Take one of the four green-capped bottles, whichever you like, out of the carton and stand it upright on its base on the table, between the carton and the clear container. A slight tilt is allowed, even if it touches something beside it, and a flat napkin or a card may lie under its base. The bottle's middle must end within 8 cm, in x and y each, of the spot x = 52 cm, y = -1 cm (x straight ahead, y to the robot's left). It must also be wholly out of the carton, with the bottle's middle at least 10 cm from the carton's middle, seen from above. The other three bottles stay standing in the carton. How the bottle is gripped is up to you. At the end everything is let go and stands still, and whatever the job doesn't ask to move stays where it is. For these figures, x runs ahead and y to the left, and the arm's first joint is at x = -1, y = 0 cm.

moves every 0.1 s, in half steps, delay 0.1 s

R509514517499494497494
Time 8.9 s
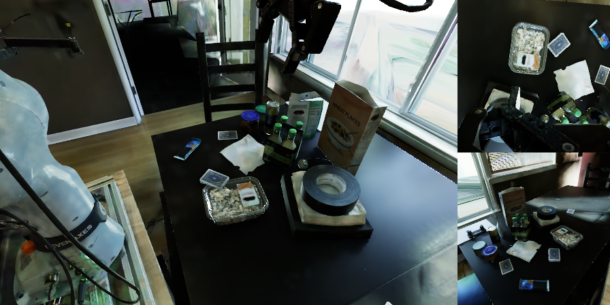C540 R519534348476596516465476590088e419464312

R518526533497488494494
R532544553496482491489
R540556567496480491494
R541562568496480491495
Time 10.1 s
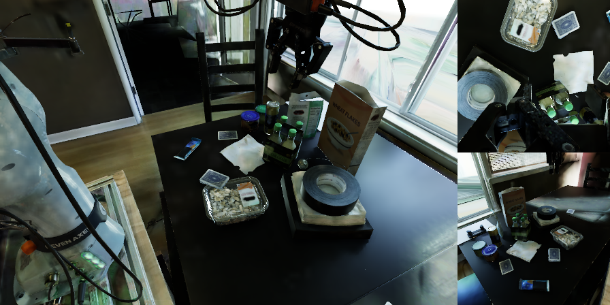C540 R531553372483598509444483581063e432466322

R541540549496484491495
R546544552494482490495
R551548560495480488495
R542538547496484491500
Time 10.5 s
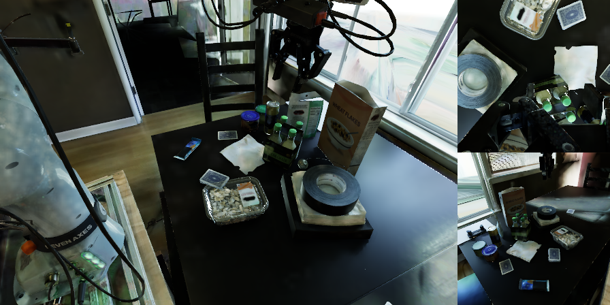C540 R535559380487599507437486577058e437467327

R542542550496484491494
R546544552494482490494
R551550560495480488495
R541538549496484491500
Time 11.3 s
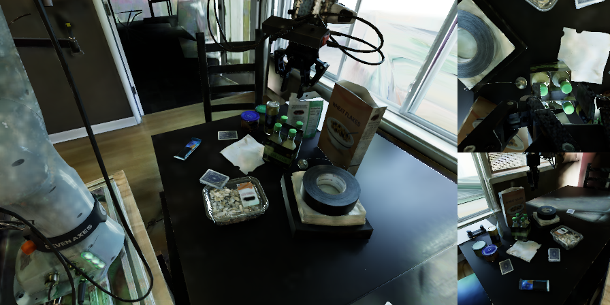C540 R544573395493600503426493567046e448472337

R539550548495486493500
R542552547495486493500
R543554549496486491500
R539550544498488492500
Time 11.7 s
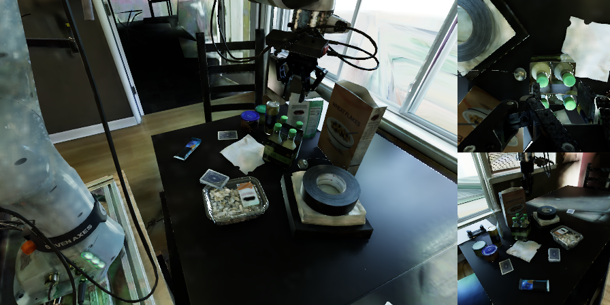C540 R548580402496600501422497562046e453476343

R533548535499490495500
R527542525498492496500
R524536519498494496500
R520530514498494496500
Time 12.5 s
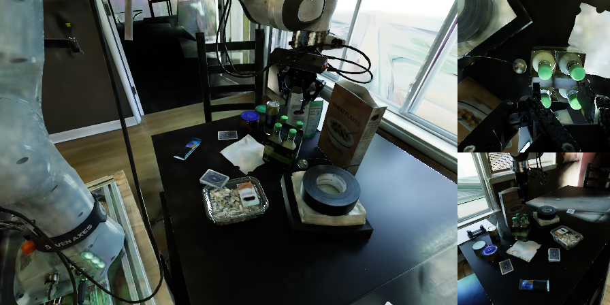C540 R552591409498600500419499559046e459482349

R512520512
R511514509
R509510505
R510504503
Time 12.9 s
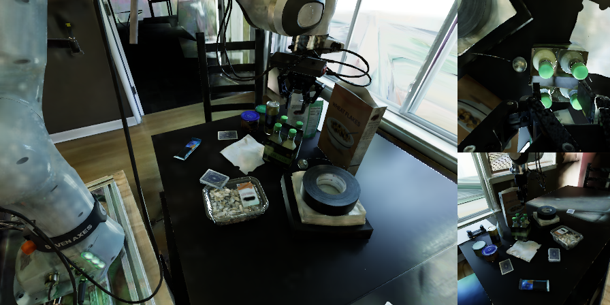C540 R553594410499600500419499558046e460483349

R510502503
R508502502
R508502502
R506502501
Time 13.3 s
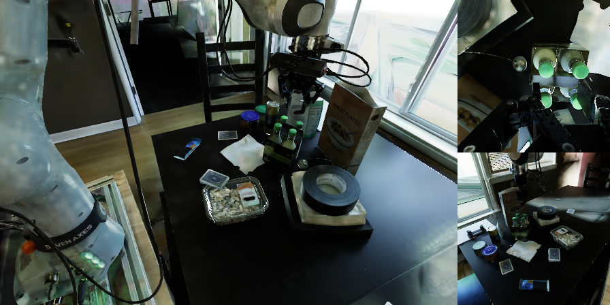C540 R553594410499600500419499558046e460484350

R505502503
hold
hold
hold
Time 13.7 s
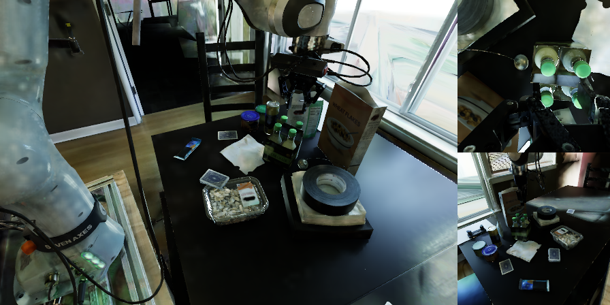C540 R554594410500600500418500557046e460484350

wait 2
R499520497
R499538497
R500566496
R499588495
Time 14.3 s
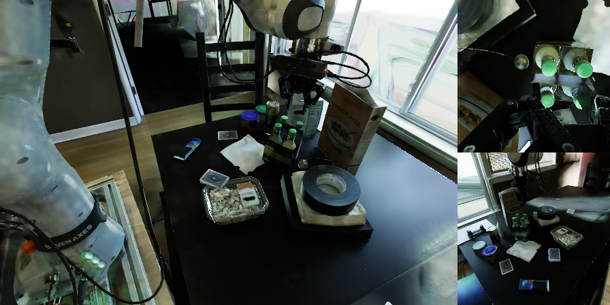C540 R555596411500600500418500557046e461485351

R495572493
R495568493
R494558494
R493552496
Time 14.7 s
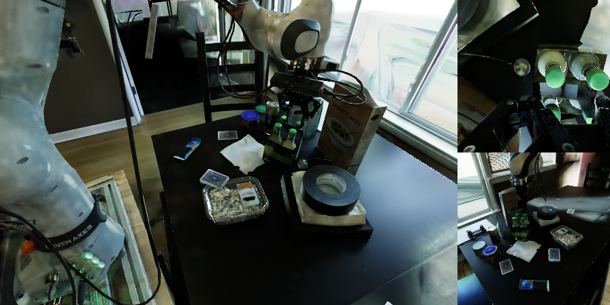C540 R555608410501600499418501557046e464489353

R491540495
R491534495
R491528495
R491526495
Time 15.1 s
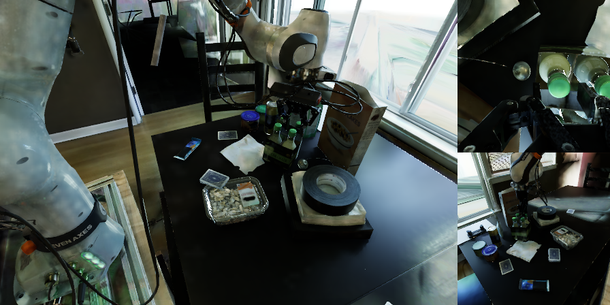C540 R556614410501600498418502557046e466492355

R491524495
R491524495
R491522495
R490522497
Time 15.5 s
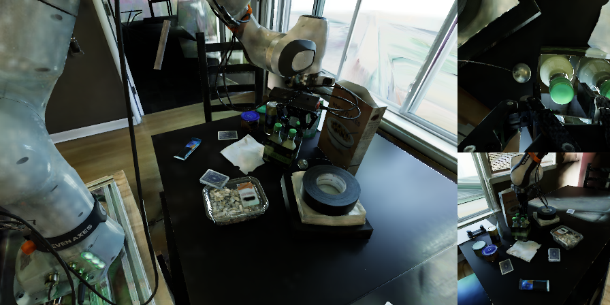C540 R556618410501600498418502557046e467493356

R490518497
R490512497
R491506495
R491502495
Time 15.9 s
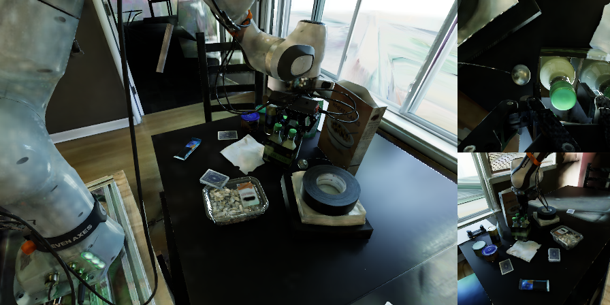C540 R555620410501600498417502556046e468494356

R491500495
R490500497503502502460
R490498497503502502460
R492496498502500501460
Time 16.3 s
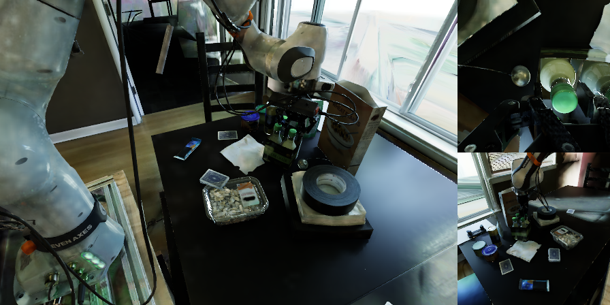C540 R555621410501600499418501557043e468494356

R494494499502500501466
R496494500500500500474
R497494498500500500474
R498494499500500500474
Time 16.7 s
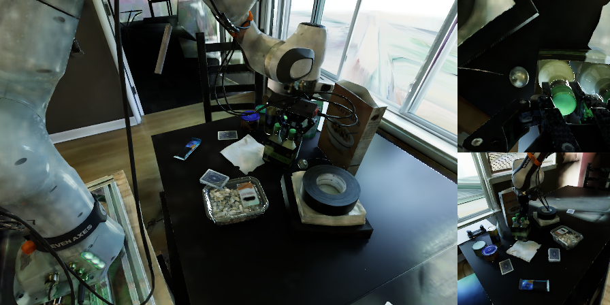C540 R555621410500600500418500557026e468494356

R498494499
R500496500
hold
hold
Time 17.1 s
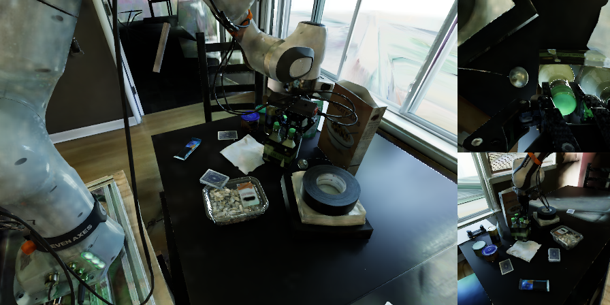C540 R554621410500600500418500557026e468493355

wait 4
R502482501
R501464503
R501426503
R498394503
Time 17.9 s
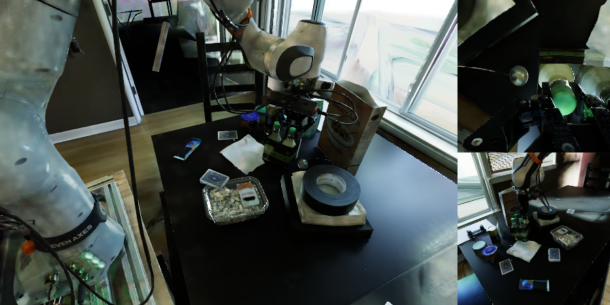C540 R554619410501600500418500557026e467492355

R498364503
R498350503
R498358503
R499372502
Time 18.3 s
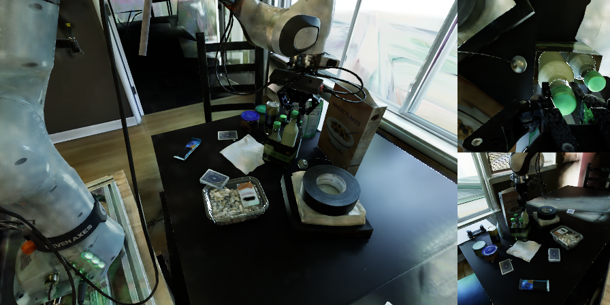C540 R554601411500600502418499557026e462486351

R501418498495500501490
R504458498493500500490
R506488497493502500490
R508502498493502500490
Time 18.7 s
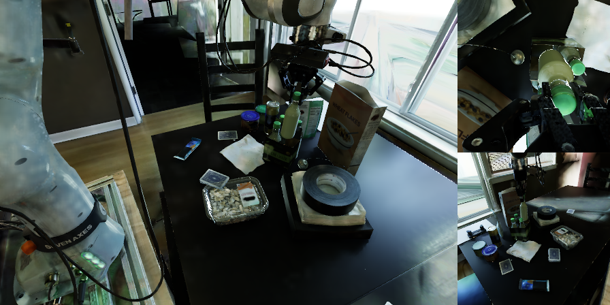C540 R553588411500600503418498557026e458482348

R508502498494502499490
R510502499494502499490
R512502500494502499490
R511502502494502499490
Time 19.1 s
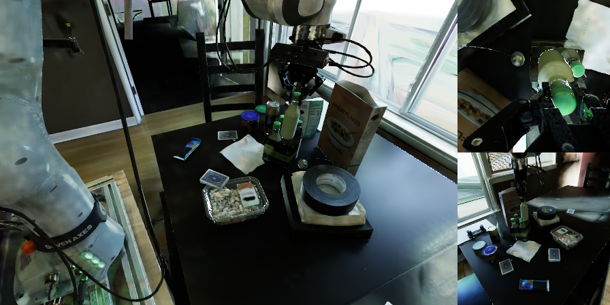C540 R553588411499600502418498557026e458482348

R510500503
R508500502
hold
hold
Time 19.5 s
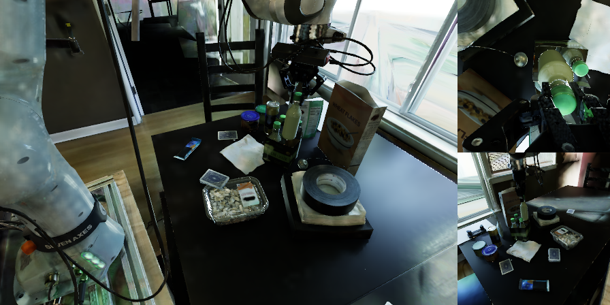C540 R554588411500600499418500557026e459483349

hold
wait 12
R480500483
R465500465
R443500446
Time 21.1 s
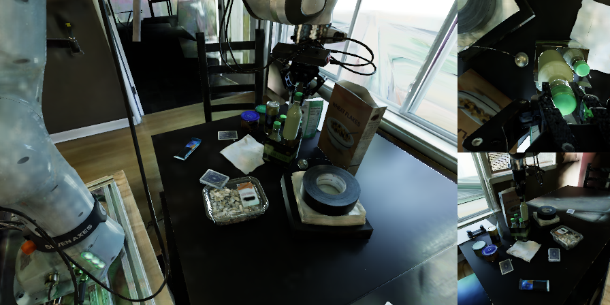C540 R555588411500600499418500557026e459483349

R432496430
R429494426
R427504423505498496490
R426514424505498496490
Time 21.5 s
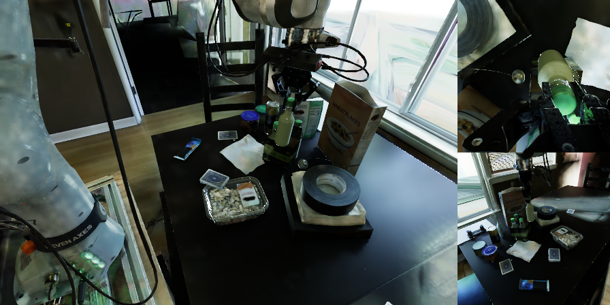C540 R546589403498600498419500558026e454478345

R428524425505498496490
R439546434503498495490
R451562446504496493490
R460574454506496494490
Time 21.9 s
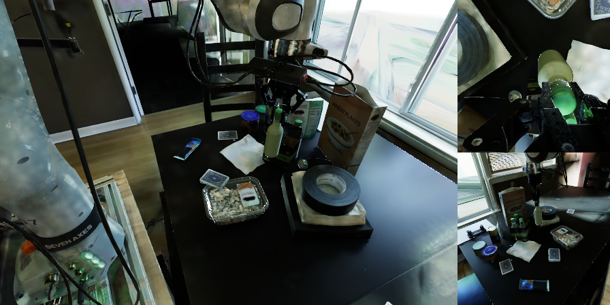C540 R536594393497600498419499558026e447473339

R474584469505496496490
R489584480505498496490
R501580491505498496490
R508570498505498496490
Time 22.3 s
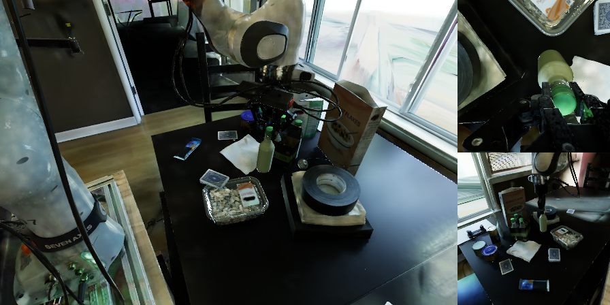C540 R530605388498600497418500558026e448473339

R512562503505498496490
R513552505506500497490
R513542505506500497490
R512536507506500497490
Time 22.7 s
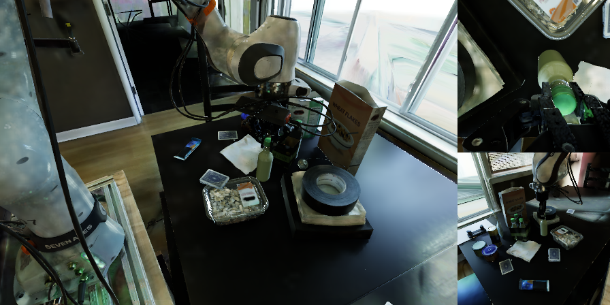C540 R530613387499600497418501557026e451475342

R510530506506500497490
R510526506505500499490
R509524508505500499490
R509524508507500500490
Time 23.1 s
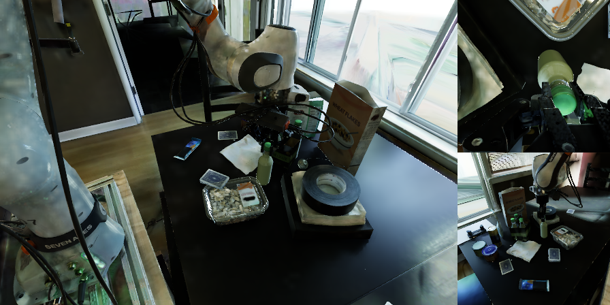C540 R530618387499600497418501557026e453477344

R511524509508500498490
R511518509508500498490
R512512507506500497490
R510508506506500497490
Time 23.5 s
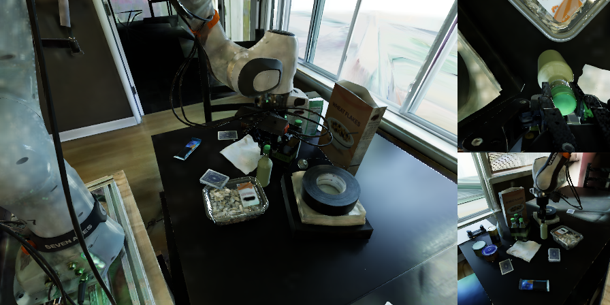C540 R530621387499600497418501557026e454478345

R510504506505500499490
R510504506505500499490
R510504506505500499490
R510504506
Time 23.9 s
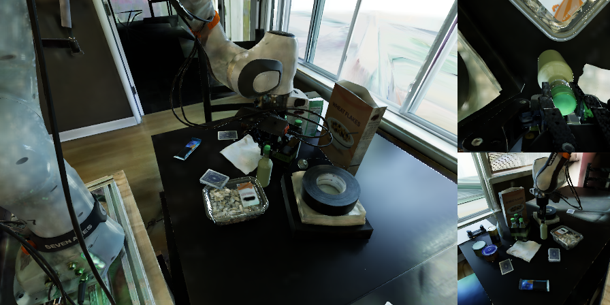C540 R531621387499600498418501557026e455478345

R507504504
R503502502
R502502504
hold
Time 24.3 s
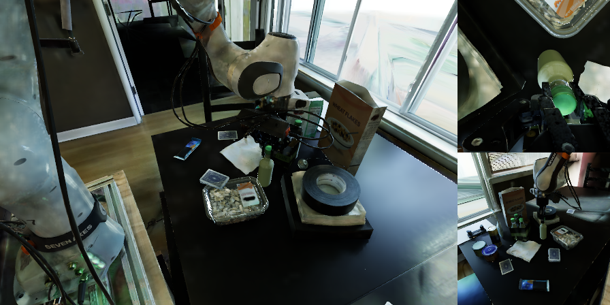C540 R531622388500600499418500557026e455479345

hold
hold
hold
hold
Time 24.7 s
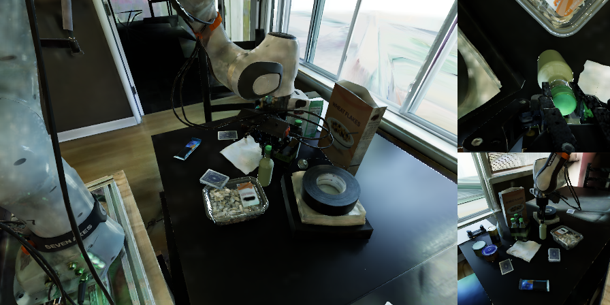C540 R532622388500600500418500557026e456479345

hold
hold
R498500499500500500526
R498498499500500500526
R498498499500500500526
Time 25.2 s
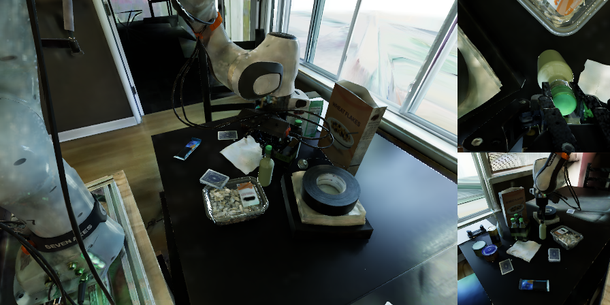C540 R532622388500600500418500557029e456479345

R498500499500500500519
R497500498500500500510
R495500497
R495500497
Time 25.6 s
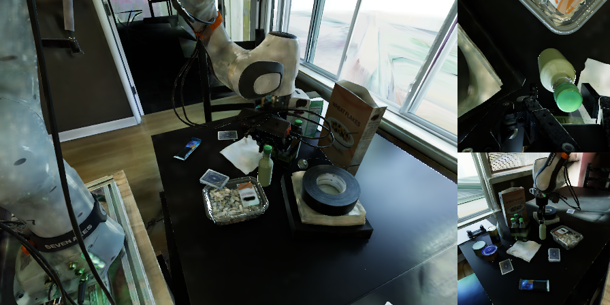C540 R532621388500600500418500557052e456479345

R495500497
R495500497
R495500497
R495500497
R497500498
hold
R498474499500500500512
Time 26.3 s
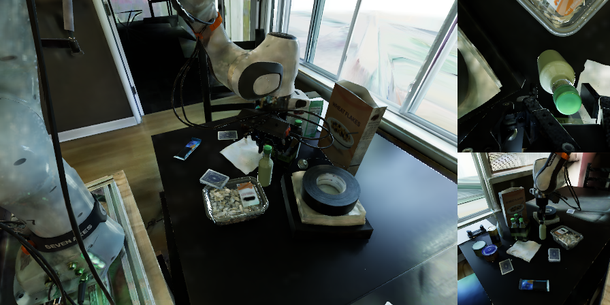C540 R532622388500600500418500557052e455479345

R500448500500500500512
R498406499500500500522
R496374495499500502513
R495362493497500501523
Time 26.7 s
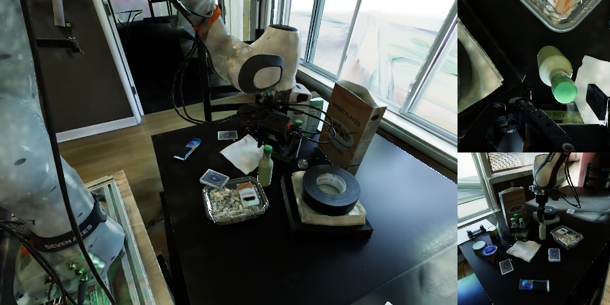C540 R532618389501600501418500557064e454477343

R496364491497500501515
R497406489496500500511
R499448490495500501505
R501482491493500500500
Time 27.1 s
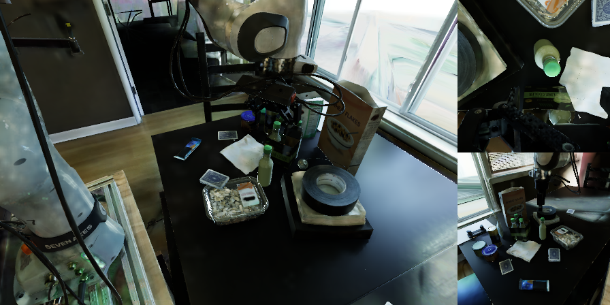C540 R531598389500600503418499557088e444471336

R502500489492500502500
R503504490493500500500
R503504490493500500500
R506502494493500500500
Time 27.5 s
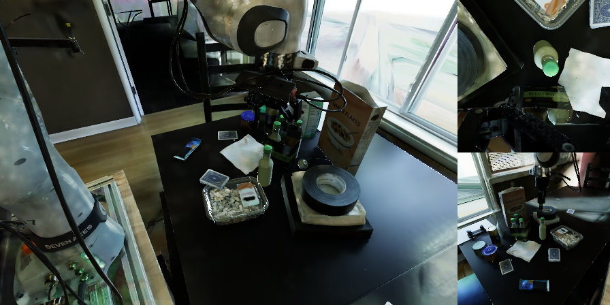C540 R531596388500600502418499557087e443470335

R505502499
R505502503
R506500506
R505500503
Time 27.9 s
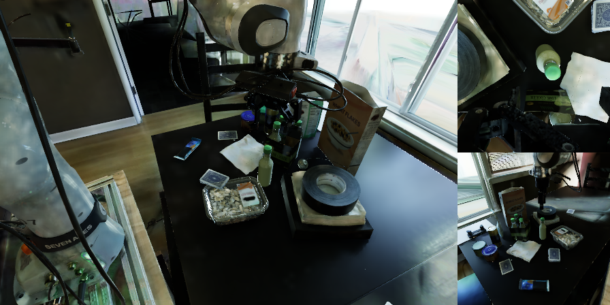C540 R531597388500600500418500557087e443470335

R503500502
hold
hold
hold
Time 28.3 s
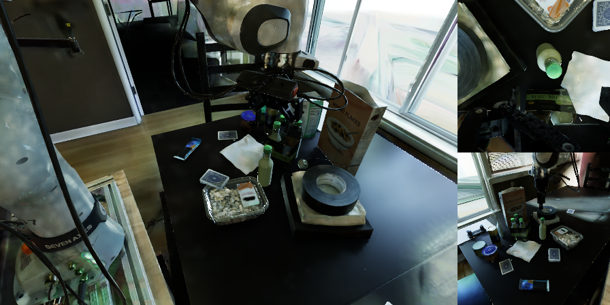C540 R532597388500600499418500557087e444471336

hold
hold
hold
hold
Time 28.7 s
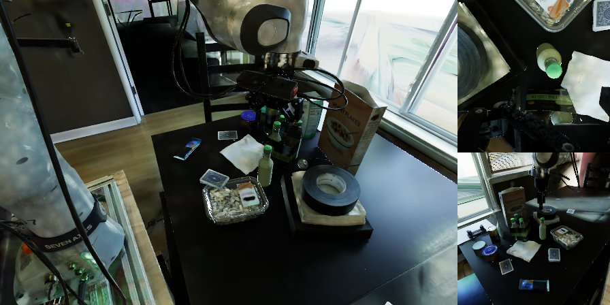C540 R532597388500600499418500557087e444471336

hold
hold
hold
hold
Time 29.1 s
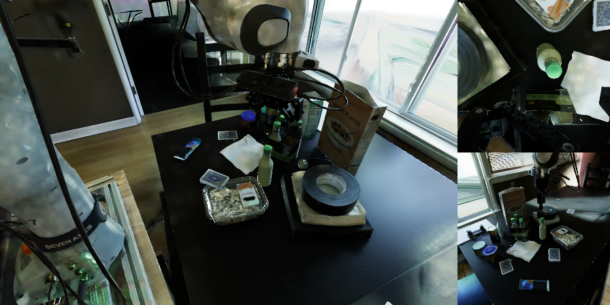C540 R532597388500600499418500557087e444471336

hold
hold
hold
hold
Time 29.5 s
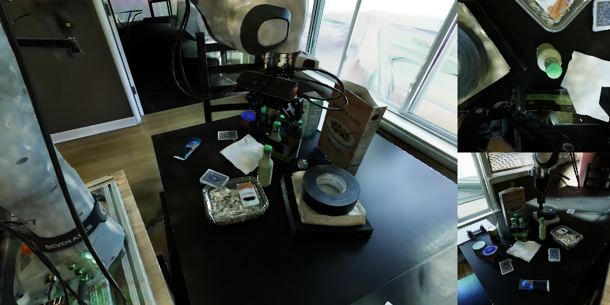C540 R532597388500600499418500557087e444471336

done
